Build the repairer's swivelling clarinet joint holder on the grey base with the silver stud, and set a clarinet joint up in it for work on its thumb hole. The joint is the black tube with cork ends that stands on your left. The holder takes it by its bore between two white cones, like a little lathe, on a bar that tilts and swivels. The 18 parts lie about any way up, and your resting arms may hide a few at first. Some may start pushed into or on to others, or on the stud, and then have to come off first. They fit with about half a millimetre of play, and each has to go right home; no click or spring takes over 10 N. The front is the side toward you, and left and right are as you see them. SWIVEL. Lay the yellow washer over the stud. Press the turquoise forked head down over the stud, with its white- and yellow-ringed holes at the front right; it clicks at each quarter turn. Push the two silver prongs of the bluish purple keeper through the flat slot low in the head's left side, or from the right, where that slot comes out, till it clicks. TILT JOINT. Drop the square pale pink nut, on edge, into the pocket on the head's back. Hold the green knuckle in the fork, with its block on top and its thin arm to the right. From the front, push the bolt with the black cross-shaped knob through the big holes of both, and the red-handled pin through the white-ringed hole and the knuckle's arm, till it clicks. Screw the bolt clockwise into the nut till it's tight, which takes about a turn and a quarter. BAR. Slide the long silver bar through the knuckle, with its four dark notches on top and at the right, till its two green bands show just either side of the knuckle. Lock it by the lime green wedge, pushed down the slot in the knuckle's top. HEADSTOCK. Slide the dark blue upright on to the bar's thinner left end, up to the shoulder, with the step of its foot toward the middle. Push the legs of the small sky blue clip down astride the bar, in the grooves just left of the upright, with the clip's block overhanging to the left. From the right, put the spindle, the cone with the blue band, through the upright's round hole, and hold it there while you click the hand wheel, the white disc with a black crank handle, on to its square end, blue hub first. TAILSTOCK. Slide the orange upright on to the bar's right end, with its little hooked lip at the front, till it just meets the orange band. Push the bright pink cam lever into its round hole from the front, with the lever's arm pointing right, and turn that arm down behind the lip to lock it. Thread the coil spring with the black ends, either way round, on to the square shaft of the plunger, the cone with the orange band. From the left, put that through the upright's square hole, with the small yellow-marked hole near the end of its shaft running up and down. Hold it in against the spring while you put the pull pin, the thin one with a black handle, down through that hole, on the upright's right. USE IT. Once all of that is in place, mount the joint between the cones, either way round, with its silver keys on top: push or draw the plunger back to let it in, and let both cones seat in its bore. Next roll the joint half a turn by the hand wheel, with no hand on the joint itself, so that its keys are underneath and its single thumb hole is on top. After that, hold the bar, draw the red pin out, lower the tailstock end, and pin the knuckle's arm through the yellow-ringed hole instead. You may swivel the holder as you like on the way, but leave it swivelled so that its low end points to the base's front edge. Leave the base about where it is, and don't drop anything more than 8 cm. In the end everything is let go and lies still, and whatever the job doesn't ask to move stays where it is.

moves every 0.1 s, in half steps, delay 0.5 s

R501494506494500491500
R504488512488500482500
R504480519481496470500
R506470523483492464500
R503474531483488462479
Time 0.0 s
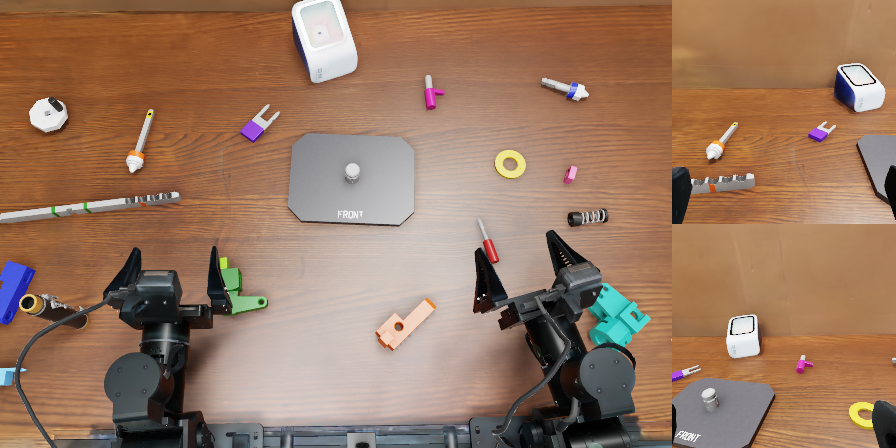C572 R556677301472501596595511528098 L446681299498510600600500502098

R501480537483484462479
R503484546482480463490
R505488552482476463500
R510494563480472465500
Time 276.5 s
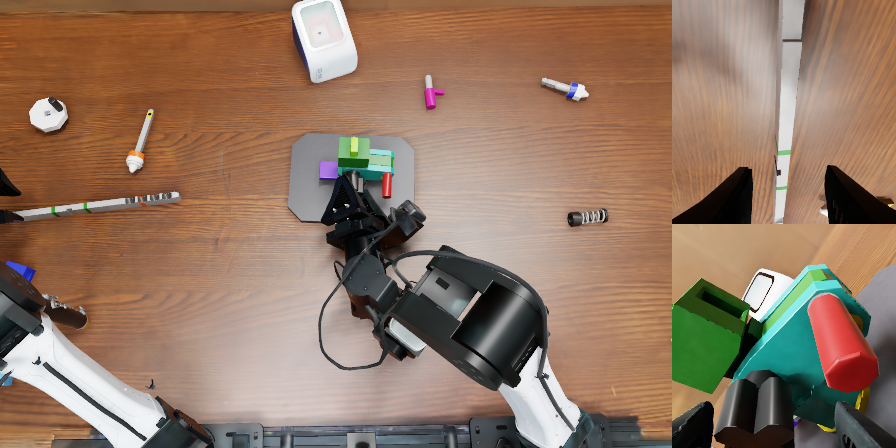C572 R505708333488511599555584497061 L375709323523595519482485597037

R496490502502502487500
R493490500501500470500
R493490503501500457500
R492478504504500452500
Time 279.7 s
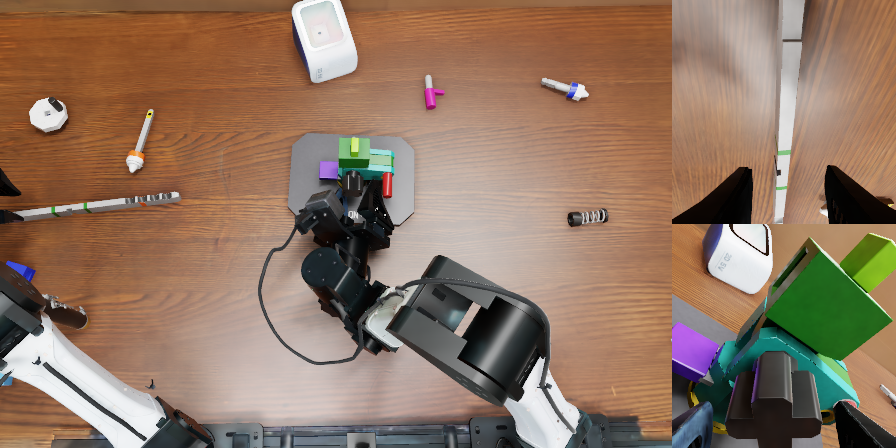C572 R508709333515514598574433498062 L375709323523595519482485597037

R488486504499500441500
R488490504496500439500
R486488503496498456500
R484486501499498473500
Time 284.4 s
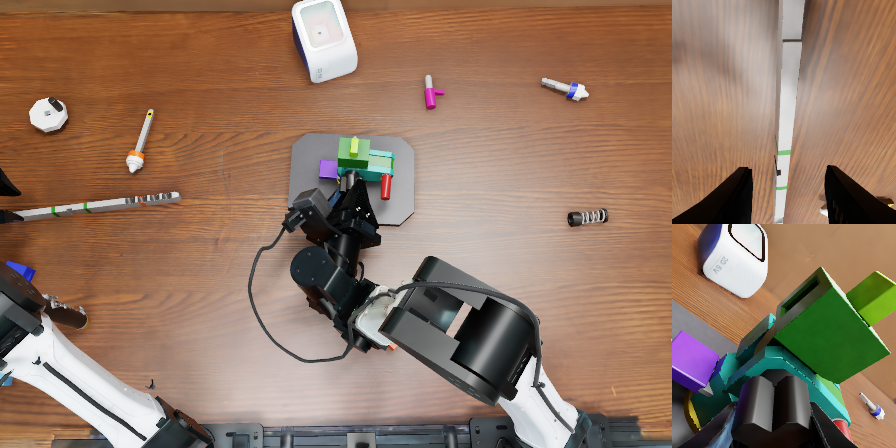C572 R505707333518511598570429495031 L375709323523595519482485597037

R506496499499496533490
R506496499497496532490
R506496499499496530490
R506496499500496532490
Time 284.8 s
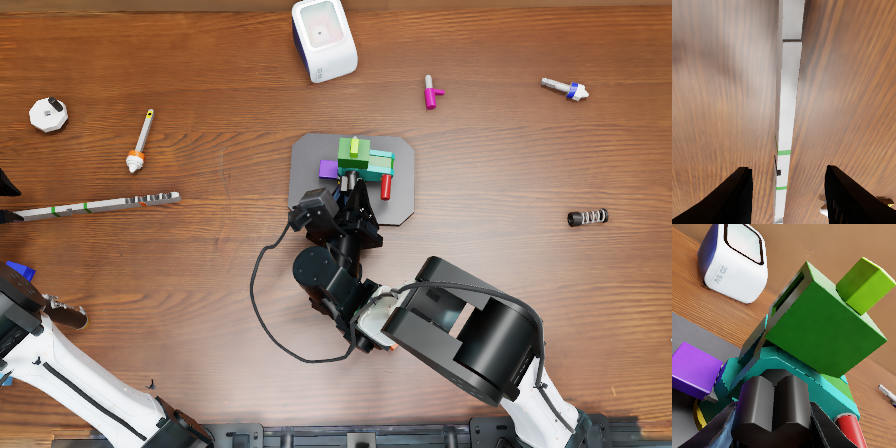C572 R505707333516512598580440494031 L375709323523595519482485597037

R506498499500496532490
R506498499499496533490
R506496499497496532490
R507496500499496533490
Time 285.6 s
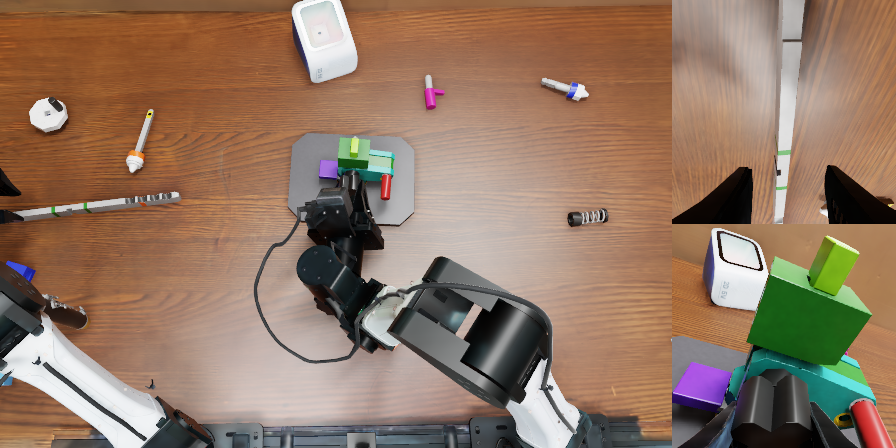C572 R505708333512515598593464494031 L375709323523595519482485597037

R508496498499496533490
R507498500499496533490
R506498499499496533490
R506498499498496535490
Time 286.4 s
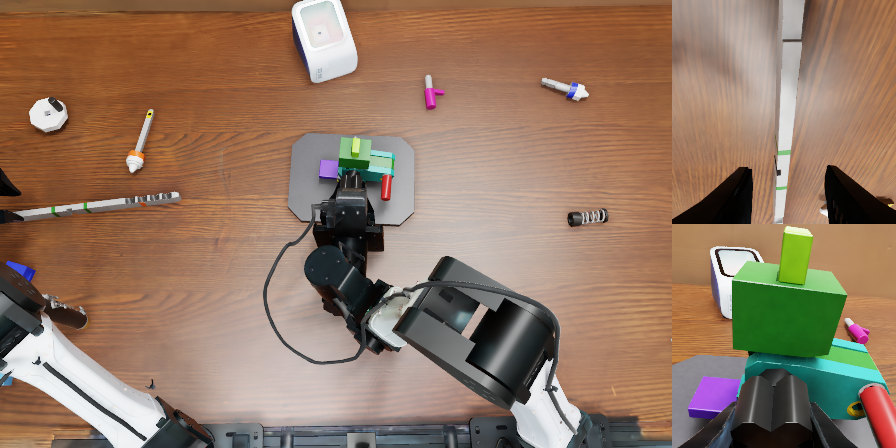C572 R505707333508516598599489494031 L375709323523595519482485597037

hold
hold
R502500501499500502532
R502500501499500502532
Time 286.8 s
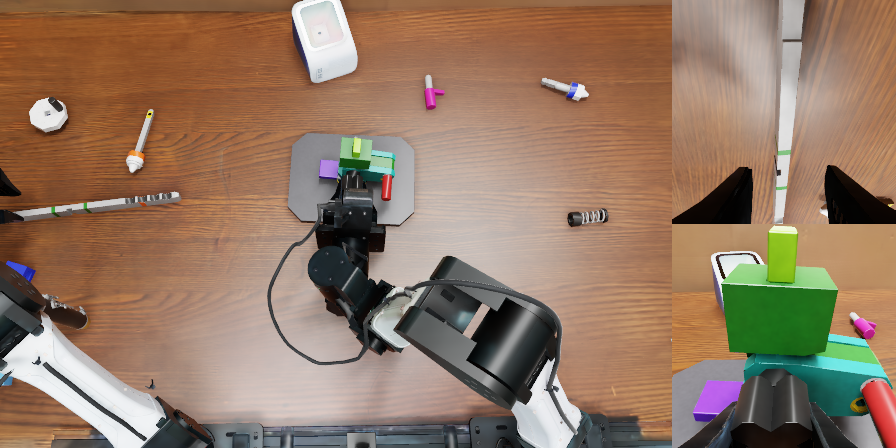C572 R505707333506516599600497494031 L375709323523595519482485597037

R502498501501500503519
hold
hold
hold
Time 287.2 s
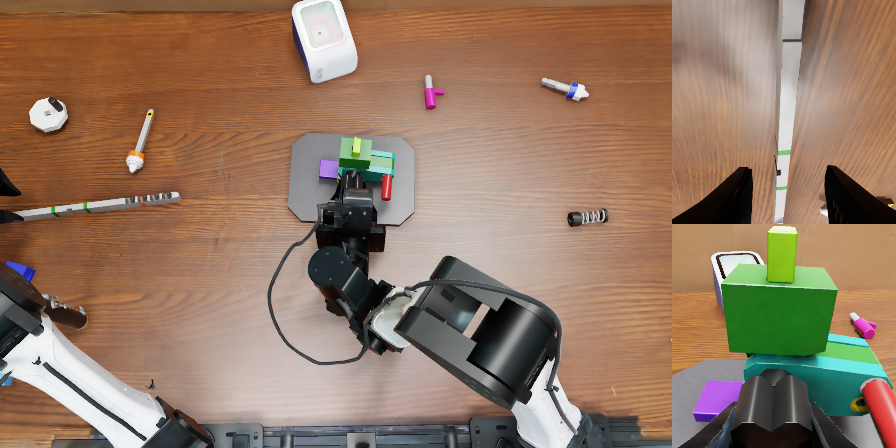C572 R505707333506516599600497495037 L375709323523595519482485597037

R506496502498500499500
R511496502496500499500
R511494502
R509486504
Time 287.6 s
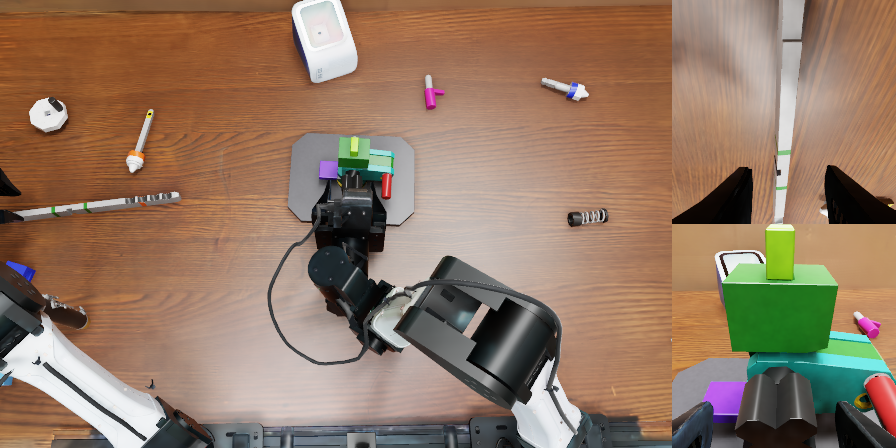C572 R504708333505516599600497496061 L375709323523595519482485597037

R508480503
R508480503
R509480501
R507482500
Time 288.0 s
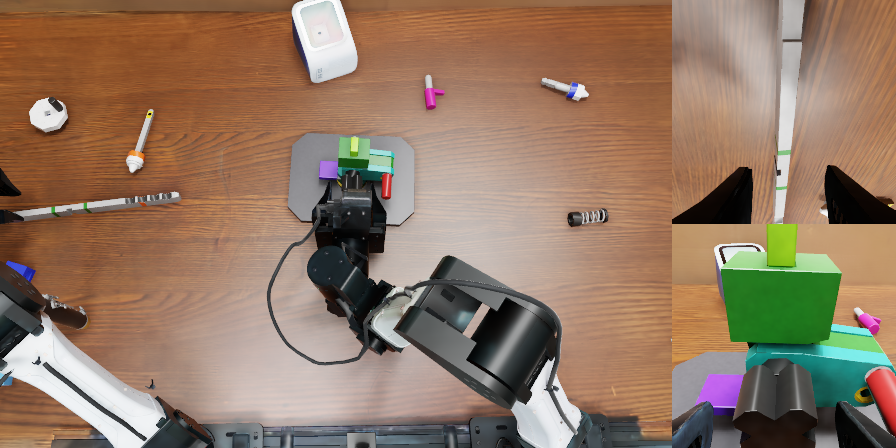C572 R505709333504518598600496496061 L375709323523595519482485597037

R506490499
R503498499
R503502499
hold
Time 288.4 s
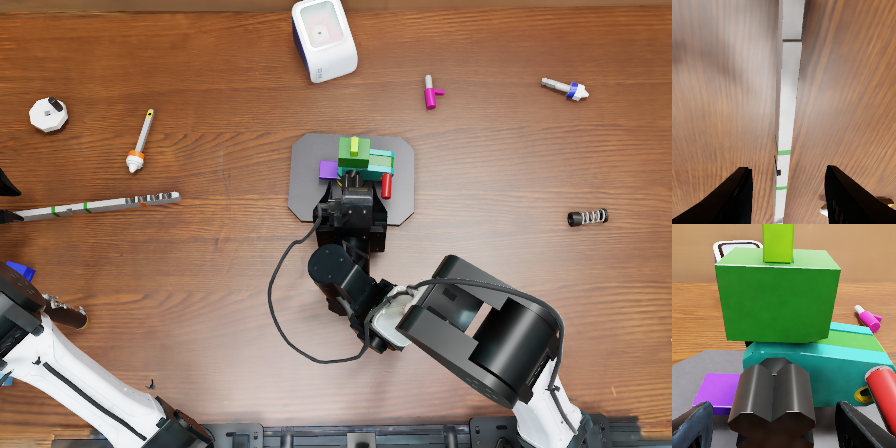C572 R505709334504519598600497496061 L375709323523595519482485597037

hold
hold
hold
R499500487
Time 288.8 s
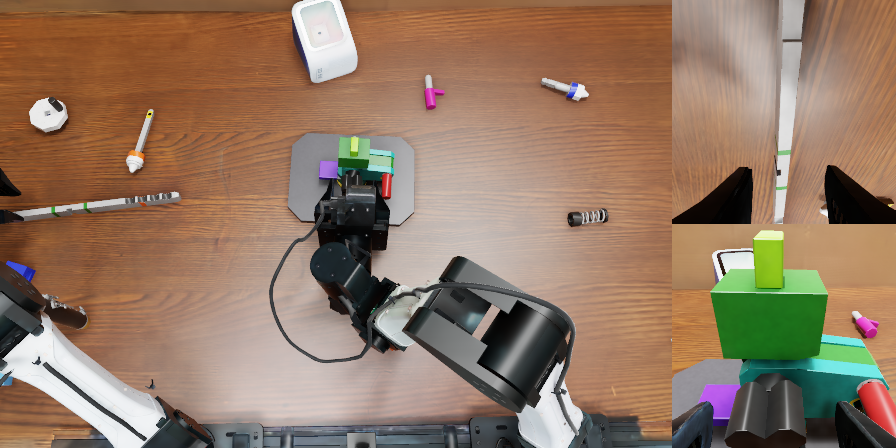C572 R505707334504518598600498496061 L375709323523595519482485597037

R494498474500498500500
R493492461
R491488453
R487476452
R486468457502502501500
R480440484499502502465
R473418508498502503465
R463392526499502509484
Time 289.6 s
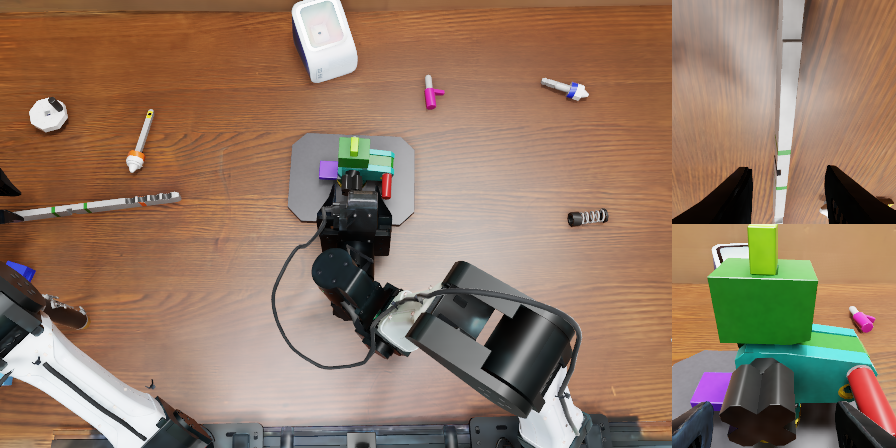C572 R506707330504519598600497497061 L375709323523595519482485597037

R454376532498498513500
R457388534492496512500
R462400537487494513500
R466422540479494513500
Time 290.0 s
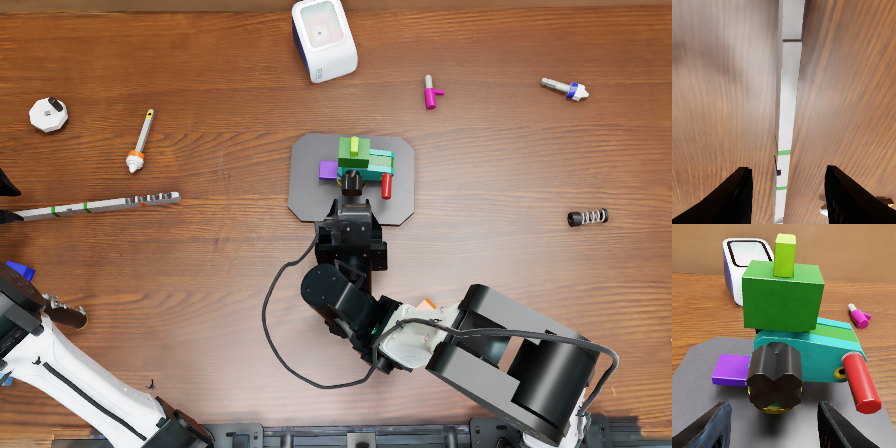C572 R505704325504524597600491499036 L375709323523595519482485597037

R467436541475492515500
R470454540470494516500
R472470537464494517500
R477482530462496520500
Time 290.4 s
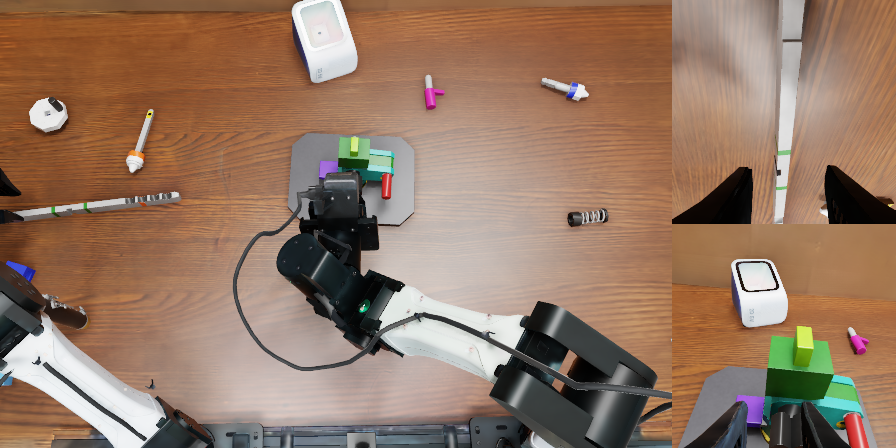C572 R500689328504530595599488499027 L375709323523595519482485597037

R480500525459498518500
R487514515455502516500
R490516508455504516500
R491510503460506516500
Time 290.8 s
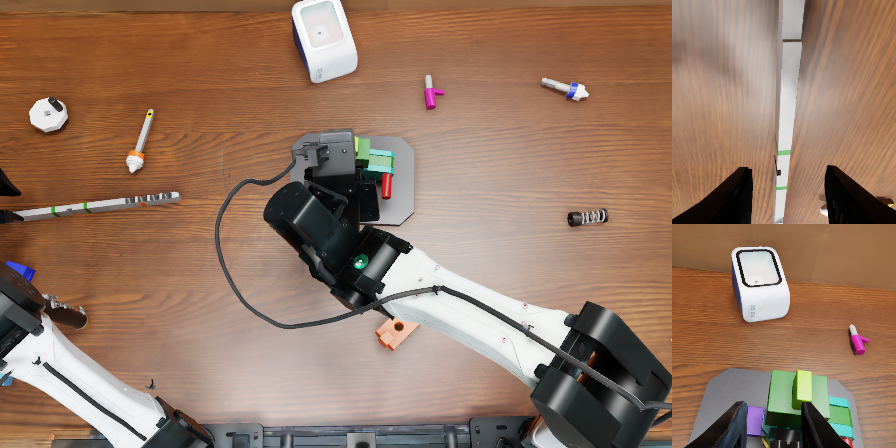C572 R500681334504547588599486502027 L375709323523595519482485597037

R492504502467506516500
R490506500474506514500
R488508504480504511500
R488510504484504509500
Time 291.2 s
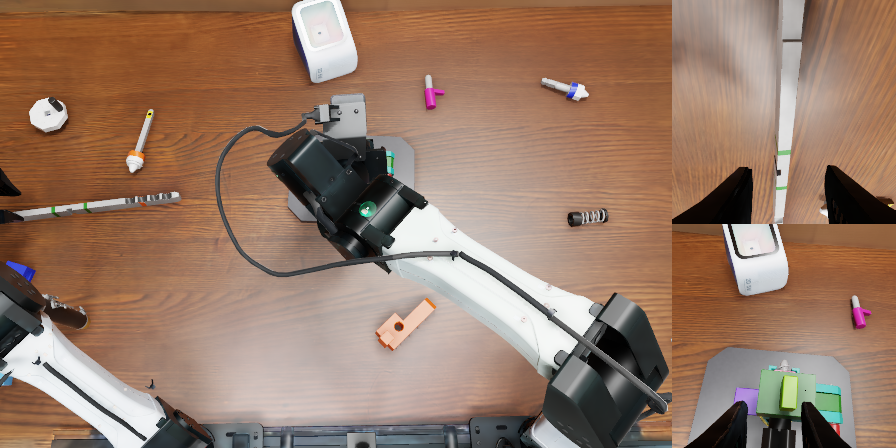C572 R503679336504567574599490503027 L375709323523595519482485597037

R491510503484504506500
R494508501484506506500
R493506503484506506500
R490508508489504505500
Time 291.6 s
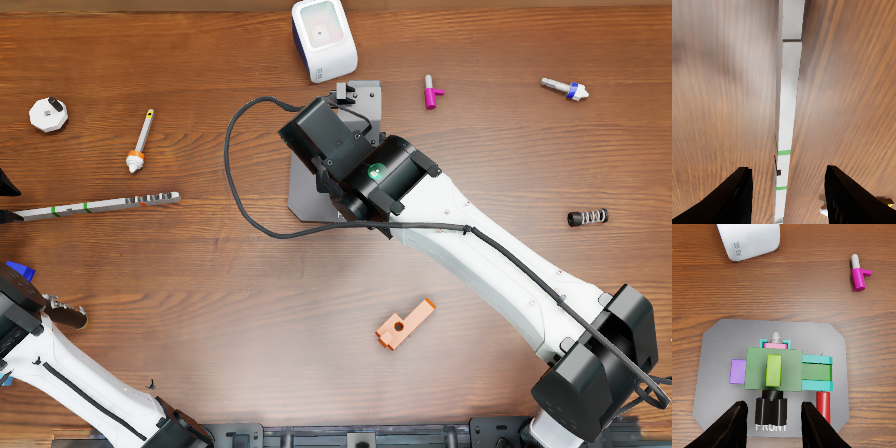C572 R505678334504580560600495500027 L375709323523595519482485597037

R485510511495502504500
R483512510
R486512510
R486510510
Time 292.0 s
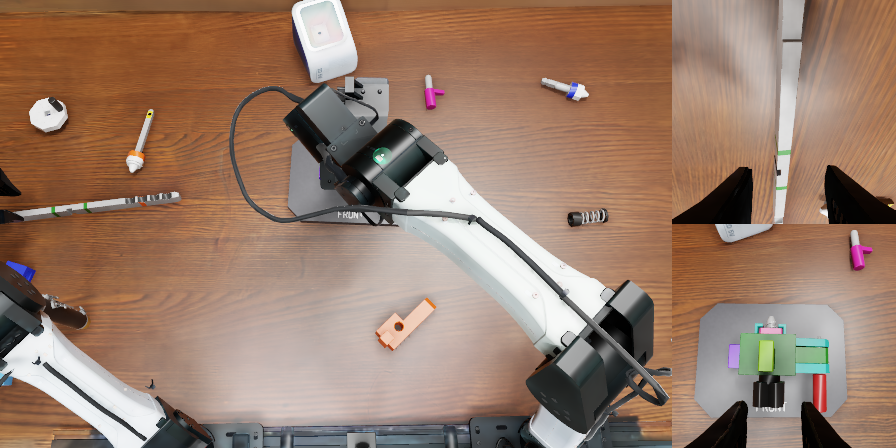C572 R507678332504585553600497497027 L375709323523595519482485597037

R486510510
R490510508
R494506505
R496500502
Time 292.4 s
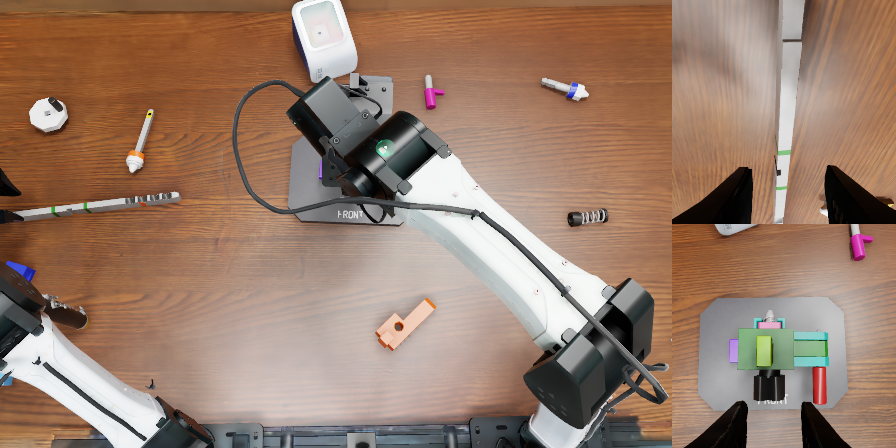C572 R507677332503587550600499496027 L375709323523595519482485597037

R497498501
hold
hold
R497512512502498504500
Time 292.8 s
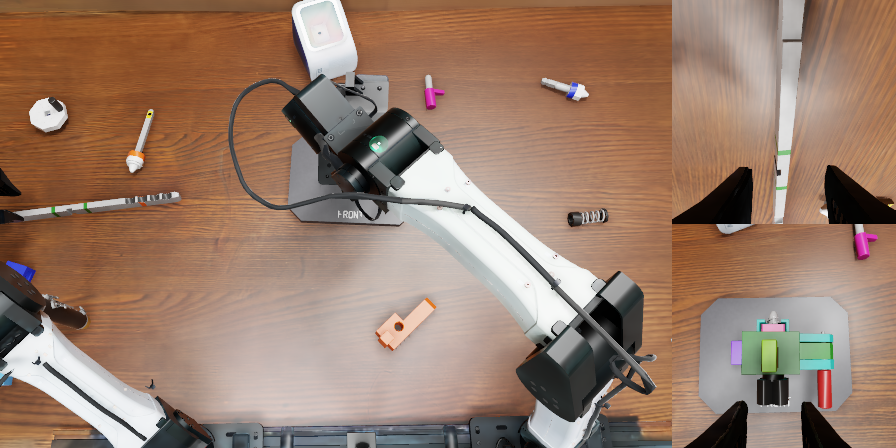C572 R506679333503587549600499496027 L375709323523595519482485597037

R496522524504498505500
R501526520
R512542511495498497500
R510546510493498495500
R510548507495498494500
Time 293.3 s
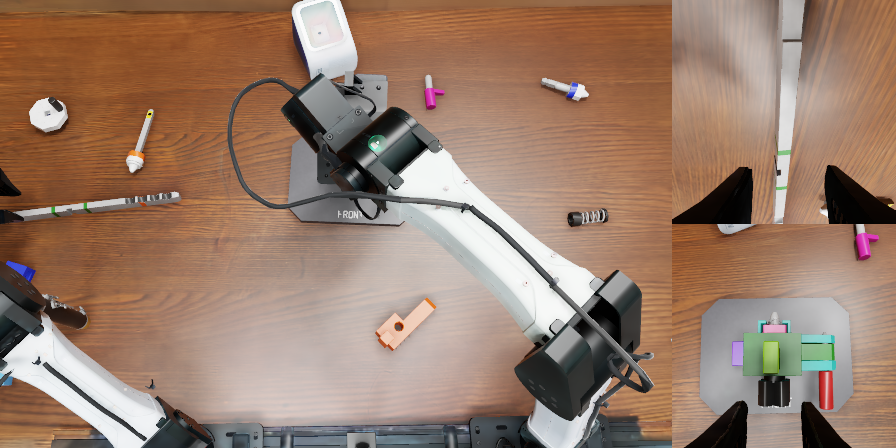C572 R505679334502587550600500496027 L375709323523595519482485597037

R511546505495498494500
R511542505495496494500
R511538505495496494500
R512538503495496494500
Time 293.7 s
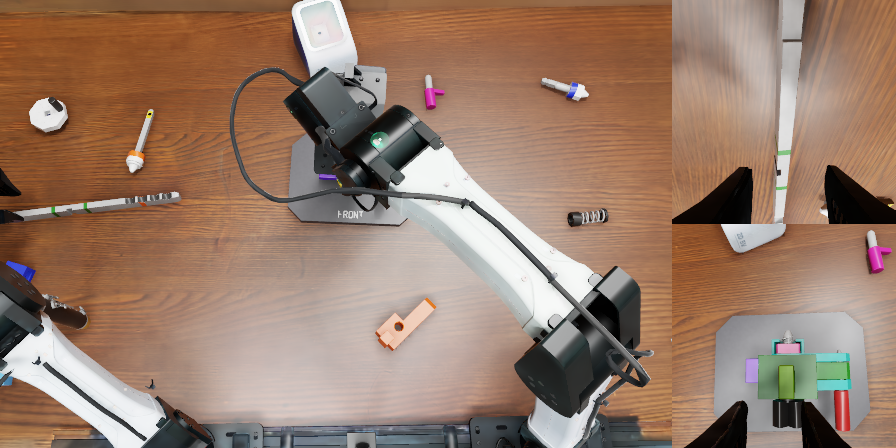C572 R504679338499585553600505495027 L375709323523595519482485597037

R511540502495498494500
R512534501495498494500
R511530498495498494500
R512526496495498494500
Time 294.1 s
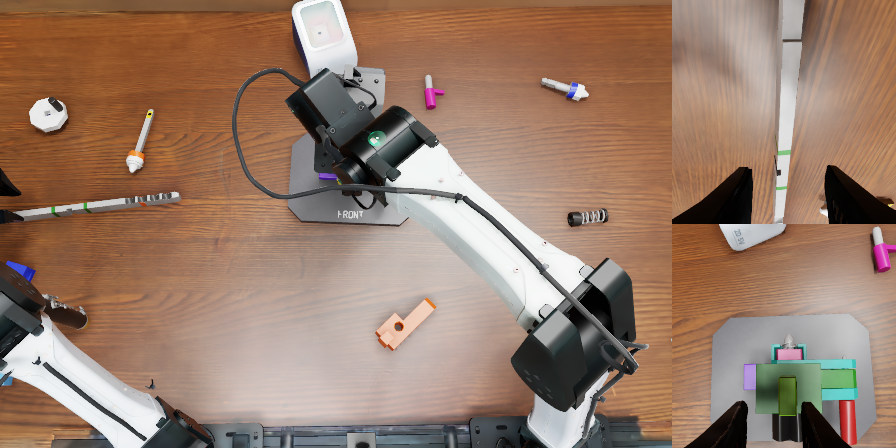C572 R504683340498585553600505495027 L375709323523595519482485597037

R512524496495498494500
R509524497495498494500
R509524497496498495500
R509520497496498495500
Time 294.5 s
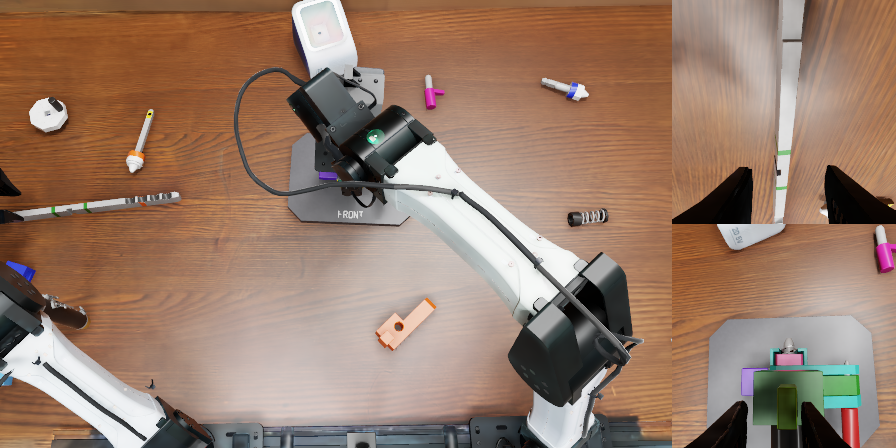C572 R504685341499585552600505495027 L375709323523595519482485597037

R507512497
hold
hold
hold
hold
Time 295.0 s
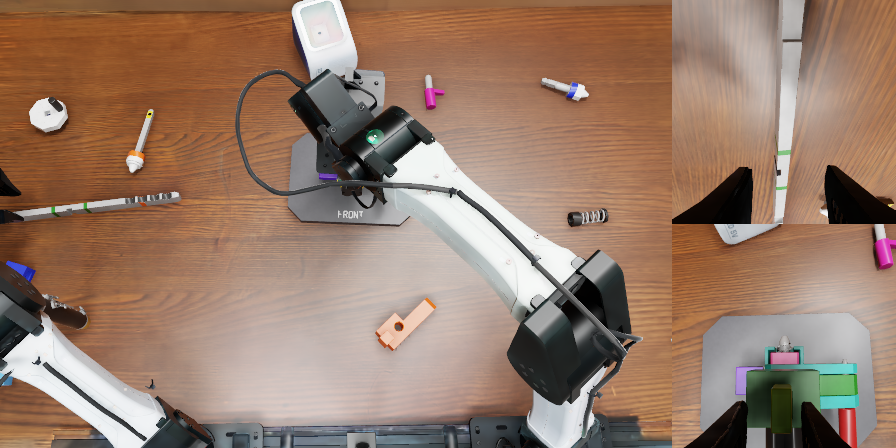C572 R505687340500586551600503495027 L375709323523595519482485597037

R500498500500500500472
R500498500500500500472
R500498500500500500491
R500498500500500500491
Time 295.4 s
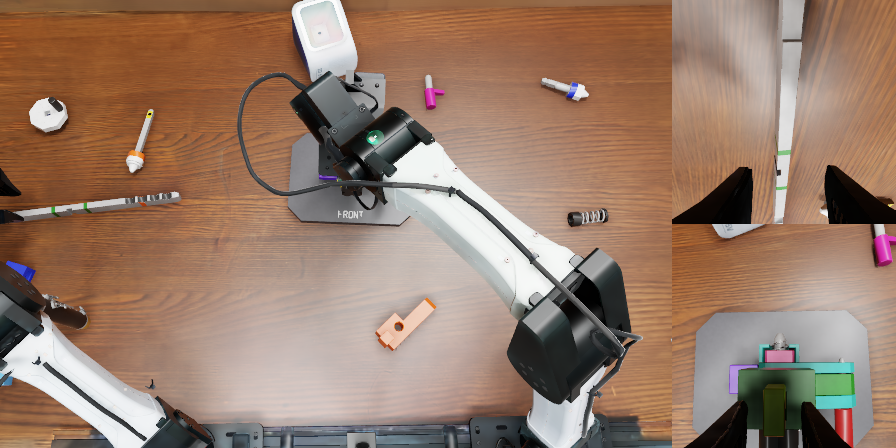C572 R505688340500586550600502496027 L375709323523595519482485597037

R500498500500500500491
hold
hold
hold
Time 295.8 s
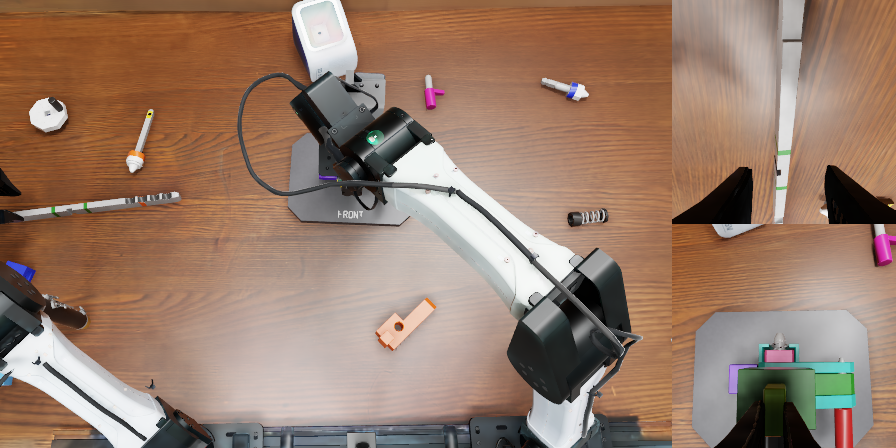C572 R505688340500586550600502496010 L375709323523595519482485597037

hold
R500492500
R500486500
R500484500
R499478502
R497474505
R495470507
R495470507
R495470507
R495472507
R495472507
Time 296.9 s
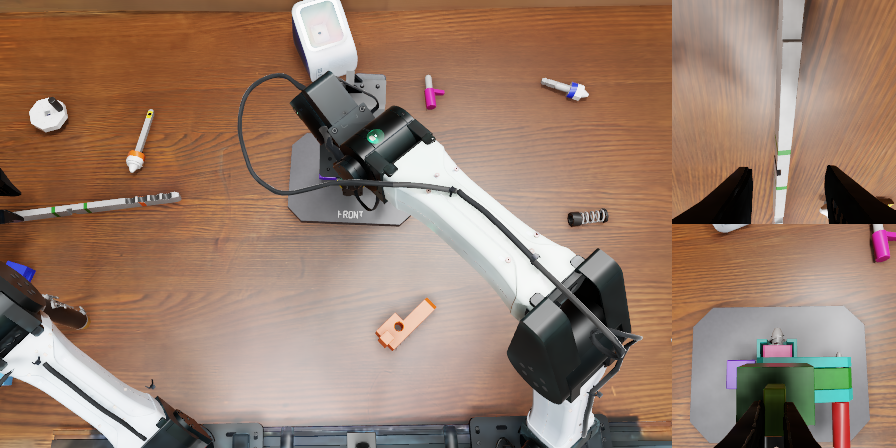C572 R506688339501587549600501496010 L375709323523595519482485597037

R495472507
R494472508
R494472508
R496472509
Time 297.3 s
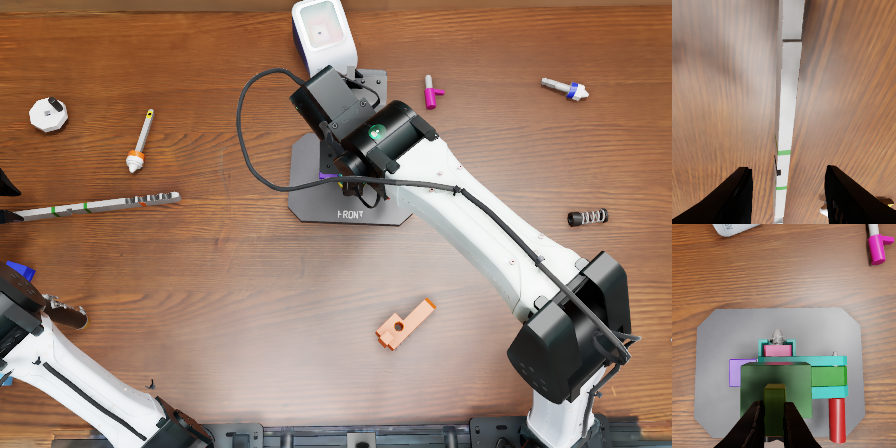C572 R506685339501587549600501496010 L375709323523595519482485597037

R497474508
R495480507
R495484507
R497488508
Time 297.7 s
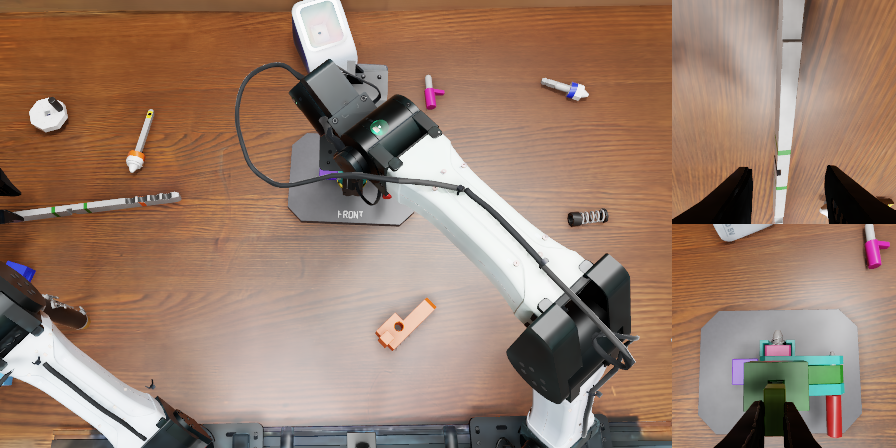C572 R506682339501587549600501496010 L375709323523595519482485597037

R497488508
R495488507
R495488507
R498490506
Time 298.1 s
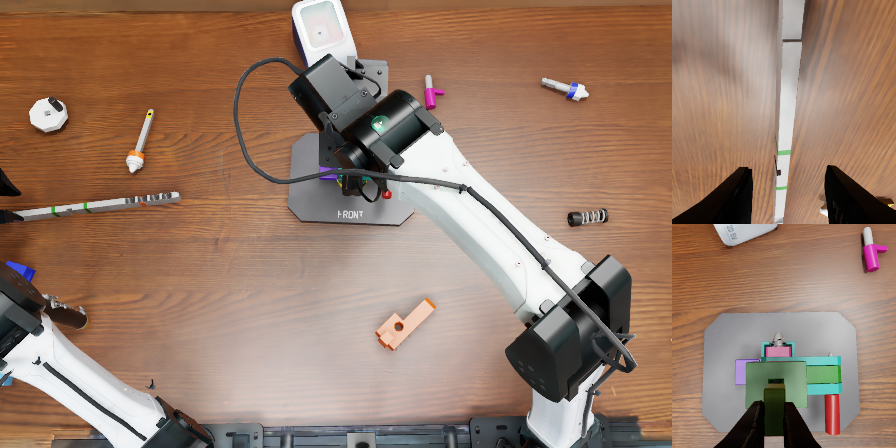C572 R506680339501587549600501496010 L375709323523595519482485597037

R501494503
hold
hold
hold
L504516505500502500500
